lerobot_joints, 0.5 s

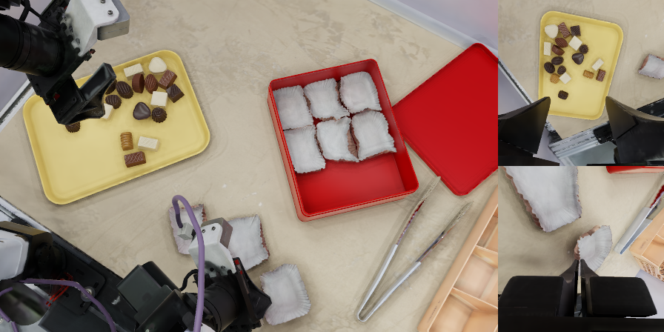R joints 79 112 76 -60 40 35, 146 -28 49, 60 -22 -77, 52 -62 59, 2. L joints 17 74 71 -64 20 40, 264 348 179, 43 -23 -88, -45 -89 1, 87. Camera 153 -2 751, 22 14 -96, 53 -85 0
{"right_j1.pos": 79.1, "right_j2.pos": 112.1, "right_j3.pos": 76.0, "right_j4.pos": -60.2, "right_j5.pos": 40.2, "right_j6.pos": 34.8, "right_grip.pos": 2, "left_j1.pos": 17.2, "left_j2.pos": 74.4, "left_j3.pos": 71.2, "left_j4.pos": -64.3, "left_j5.pos": 20.2, "left_j6.pos": 39.9, "left_grip.pos": 100}

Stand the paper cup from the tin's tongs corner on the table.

{"right_j1.pos": 79.4, "right_j2.pos": 113.8, "right_j3.pos": 72.7, "right_j4.pos": -57.9, "right_j5.pos": 39.9, "right_j6.pos": 35.9, "right_grip.pos": 0, "left_j1.pos": 17.2, "left_j2.pos": 74.4, "left_j3.pos": 71.2, "left_j4.pos": -64.3, "left_j5.pos": 20.2, "left_j6.pos": 39.9, "left_grip.pos": 100}
